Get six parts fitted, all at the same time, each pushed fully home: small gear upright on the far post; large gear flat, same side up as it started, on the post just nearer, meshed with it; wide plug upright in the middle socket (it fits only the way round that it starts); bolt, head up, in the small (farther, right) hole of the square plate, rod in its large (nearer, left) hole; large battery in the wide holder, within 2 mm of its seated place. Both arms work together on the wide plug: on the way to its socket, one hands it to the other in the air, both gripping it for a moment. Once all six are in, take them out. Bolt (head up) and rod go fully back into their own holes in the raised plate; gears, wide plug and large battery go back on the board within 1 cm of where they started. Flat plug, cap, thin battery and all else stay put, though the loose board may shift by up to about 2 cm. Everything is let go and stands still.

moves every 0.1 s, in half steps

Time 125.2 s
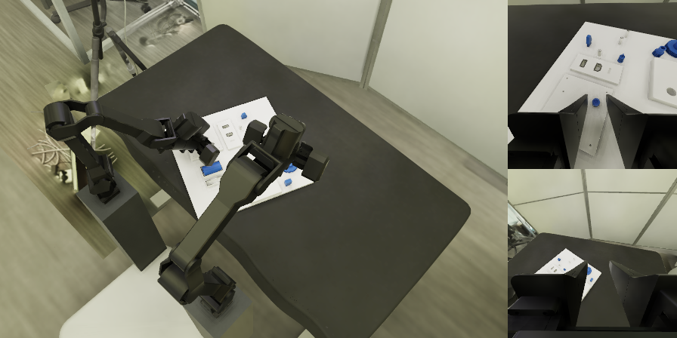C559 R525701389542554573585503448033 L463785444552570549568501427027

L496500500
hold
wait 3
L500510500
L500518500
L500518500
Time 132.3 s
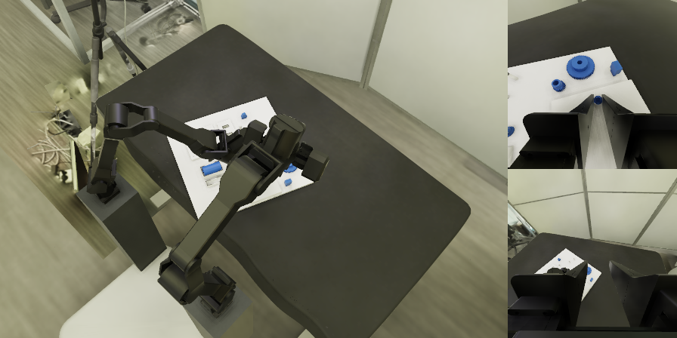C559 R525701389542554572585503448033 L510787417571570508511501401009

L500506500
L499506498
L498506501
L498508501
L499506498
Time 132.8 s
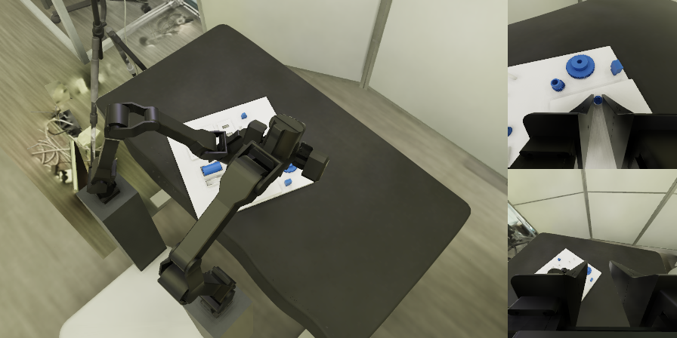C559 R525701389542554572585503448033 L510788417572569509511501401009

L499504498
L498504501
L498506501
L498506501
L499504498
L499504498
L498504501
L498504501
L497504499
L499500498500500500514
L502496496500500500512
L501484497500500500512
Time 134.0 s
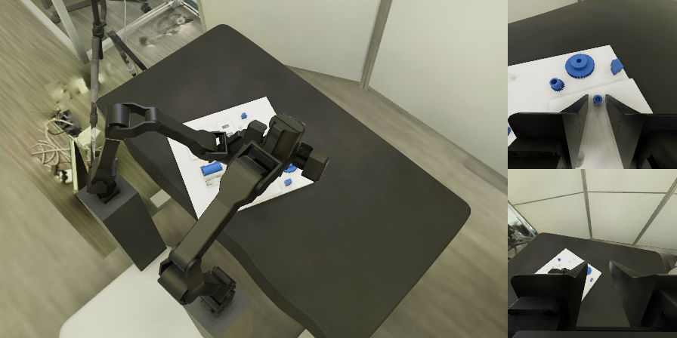C559 R525701389542554572585503448033 L510788416571570509511501401022

L499472498
L495464503500498500509
L486466509500496500509
L489480505500498500505
L497492502
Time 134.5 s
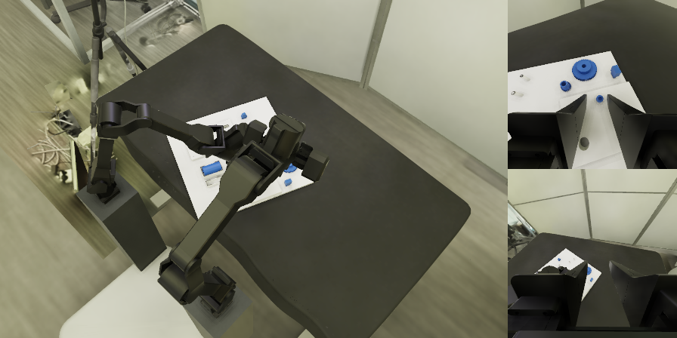C559 R525701389542554572585503448033 L508782418571570510513501401030

hold
hold
L501496497
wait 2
L493496507499498498500
L470488531499492498500
L439482560502484499500
L409480581502478499500
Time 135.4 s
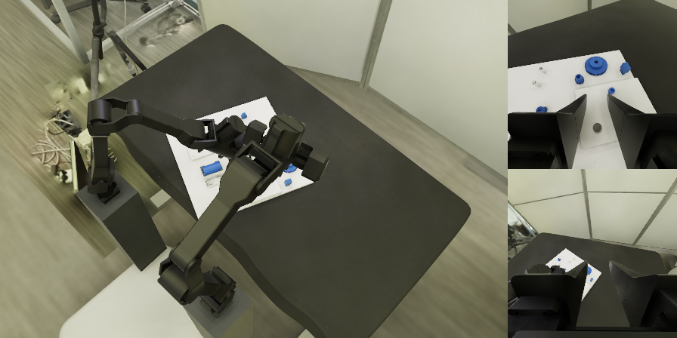C559 R525701389542554572585503448033 L502780423571569513517501402030

L383480588499474498500
L368484586499470498500
L358492575501468497500
L359504561502468499500
L368514546502470499500
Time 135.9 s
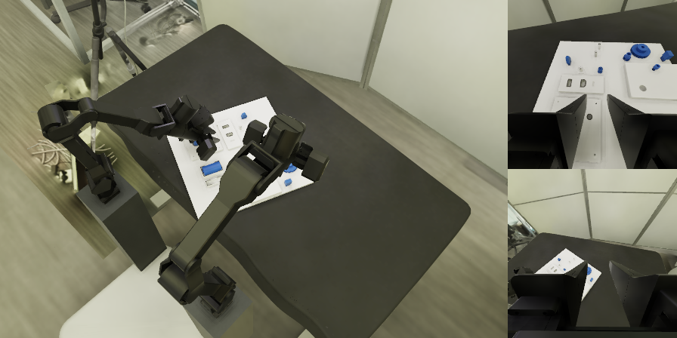C559 R525701389542554572585503448033 L466777444565568533545501411030

L388516533501474497500
L415516518500482500500
L450510510500490500500
L481504503
L496502500
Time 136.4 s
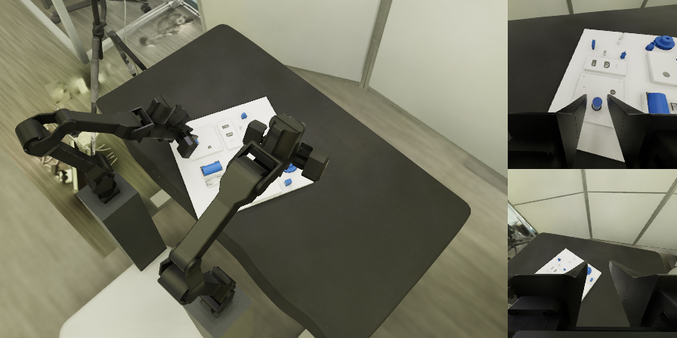C559 R525701389542554572585503448033 L451779448561568541555501416030

hold
hold
hold
L500512500
L500522500
L500530500
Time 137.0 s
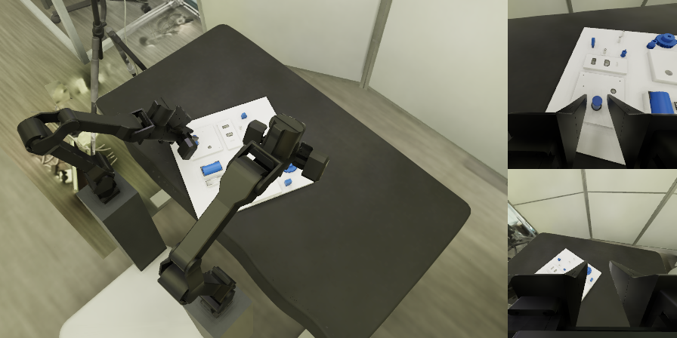C559 R525701389542554572585503448033 L451782448561567541555501416030

L502528499
L500524500
L500520500
L500518500
L500516500
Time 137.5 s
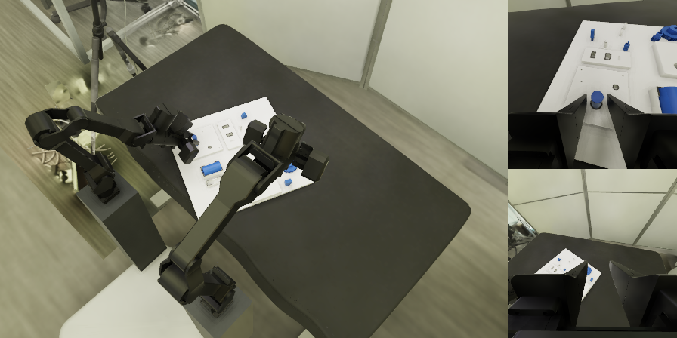C559 R525701389542554572585503448033 L451787447562567541555501416030

L500510500500500500470
L500502500500500500470
L500500500500500500485
L500500500500500500488
L500500500500500500488
L500500500500500500488
L498498501
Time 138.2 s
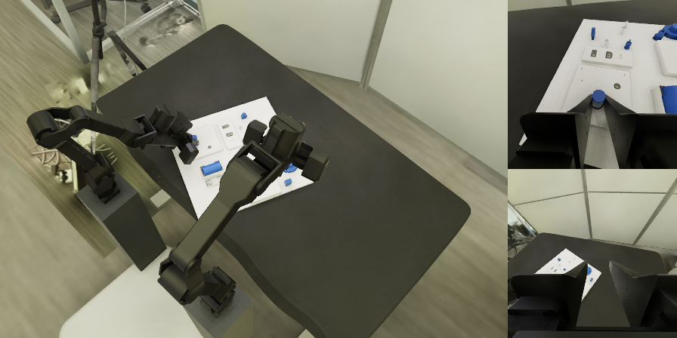C559 R525701389542554573585503448033 L451788448561567541555501416012

L498494504
L499490503
L500488500
L500488500
L500488500
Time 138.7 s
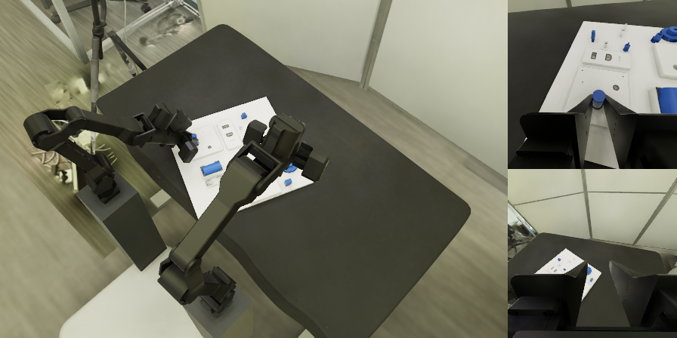C559 R525701389542554573585503448033 L451786448562567541555501416012

L498490501
L501488502
L508480497500502500490
L514472491498504501490
L512482493
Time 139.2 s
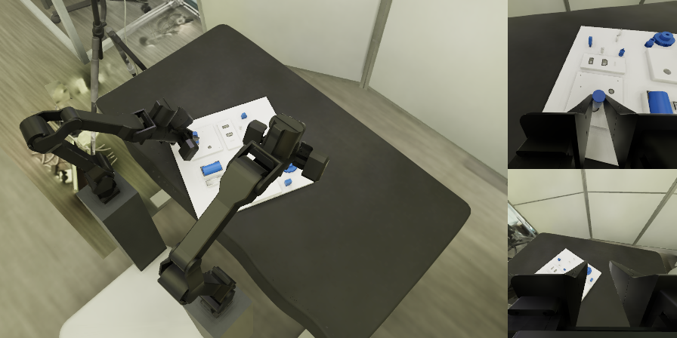C559 R525701389542554573585503448033 L452781447562568539553501415012

L503494498
hold
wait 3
L509496499501502502490
L536494489498510504490
L569488475495518508490
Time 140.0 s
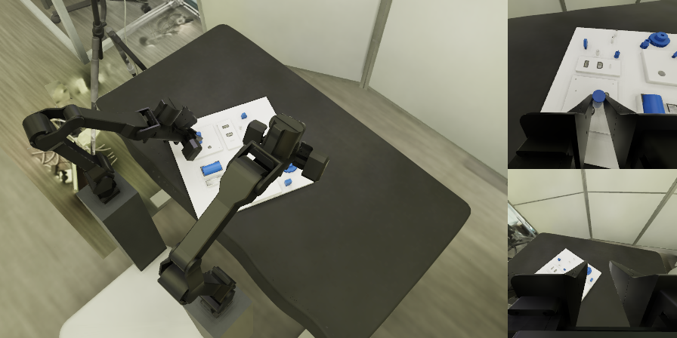C559 R525701389542554573585503448033 L457780445562570536549501413012

L596488461495524510490
L611492444494530513490
L616500429494532516490
L612506419495532515490
L598512419497528514490
